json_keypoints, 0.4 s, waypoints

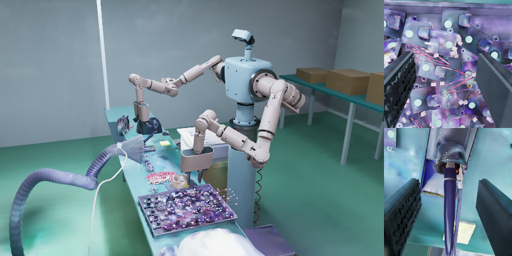R 545 -325 135, -4 0 -100, 20 -98 0, 44. L 445 339 102, 0 -28 -96, -100 0 0, 48. Camera 938 1679 891, -32 -88 -34, -94 34 0
{"right": {"points": [549.6, -324.6, 254.4, 538.4, -293.7, 134.6, 550.9, -356.6, 134.4]}, "left": {"points": [445.8, 372.3, 217.6, 411.3, 338.7, 102.5, 479.6, 339.0, 102.2]}}

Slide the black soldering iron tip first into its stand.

{"right": {"points": [528.6, -332.0, 291.5, 548.5, -296.2, 174.3, 560.8, -358.8, 174.6]}, "left": {"points": [445.9, 372.1, 217.6, 411.7, 338.5, 102.5, 479.5, 338.8, 102.2]}}
